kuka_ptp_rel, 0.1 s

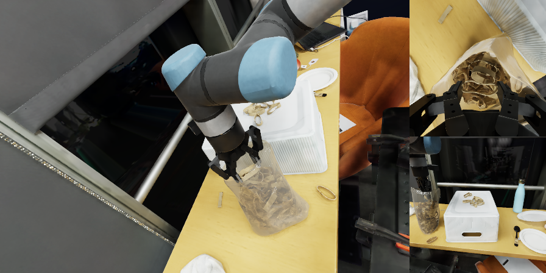R joints -177 -75 100 -116 -90 28, 559 165 208, 0 1 -100, -43 -90 -1, 49. Camera 303 371 583, 69 -44 -57, -72 -51 -48

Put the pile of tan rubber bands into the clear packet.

PTP_REL {A1 0.00, A2 -0.24, A3 -0.33, A4 0.52, A5 -0.01, A6 -0.03}
GRIP(64.5)
